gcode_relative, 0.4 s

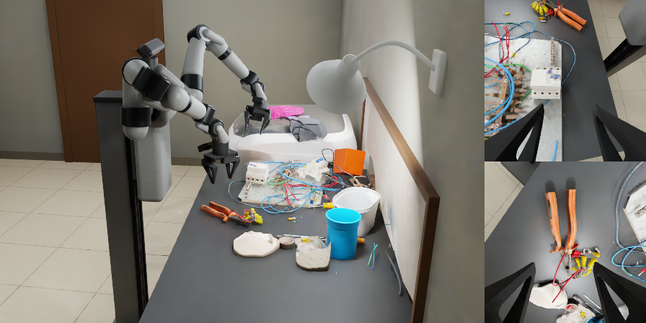R 244 -88 131, 1 -1 -100, 70 72 0, 70. L 318 294 191, -17 -69 -70, -98 10 14, 59. Camera 504 -1747 803, -11 93 -34, 99 11 0

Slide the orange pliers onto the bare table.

M2
